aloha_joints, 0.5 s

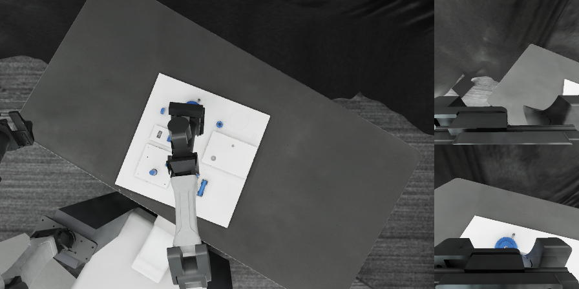R joints 34 140 110 -8 9 7, 533 85 32, 73 31 -60, 38 -92 -1, 47. L joints 36 73 71 -41 0 2, 274 451 221, 60 44 -67, 57 -82 -3, 74. Camera 442 -57 1194, 4 2 -100, 47 -88 0
[0.631, 1.277, 1.245, -0.708, 0.002, 0.037, 1.00, 0.592, 2.440, 1.926, -0.144, 0.157, 0.128, 0.63]

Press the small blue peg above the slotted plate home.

[0.564, 1.276, 1.233, -0.710, -0.033, 0.005, 1.00, 0.554, 2.143, 1.718, -0.172, 0.191, 0.139, 0.63]
